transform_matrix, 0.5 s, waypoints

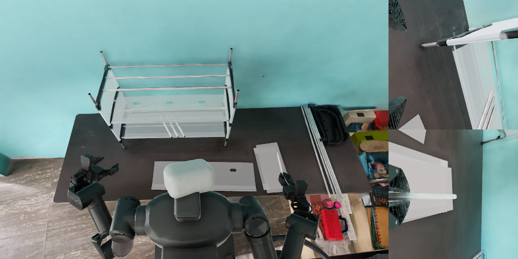R 286 -526 79, 88 3 -48, 3 -100 0, 11. L 372 435 175, 73 -34 -59, -41 -91 2, 92. Camera -129 -34 1360, 50 0 -87, -3 -100 -2
right matrix: 0.480 0.035 0.877 0.286 0.019 -0.999 0.030 -0.526 0.877 0.002 -0.480 0.079; gripper: 0.011
left matrix: 0.547 -0.407 0.732 0.372 -0.227 -0.913 -0.338 0.435 0.806 0.018 -0.592 0.175; gripper: 0.092

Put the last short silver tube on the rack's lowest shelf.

right matrix: 0.441 0.146 0.886 0.296 0.062 -0.989 0.132 -0.318 0.896 -0.004 -0.445 0.101; gripper: 0.000
